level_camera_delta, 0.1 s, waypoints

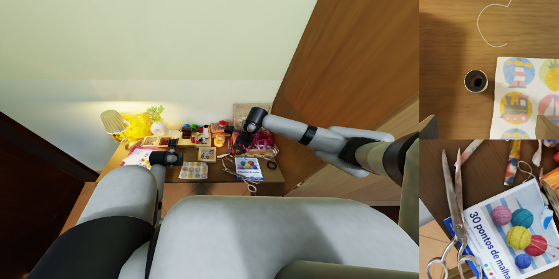R 170 500 413, -12 99 6, 48 0 88, 89. L -190 589 388, 0 85 53, 100 -1 3, 57. Base. Camera 706, 1 73 69, 100 -1 0

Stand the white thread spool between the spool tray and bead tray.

R500500500499501499500 L497504499500498500498 B500500500
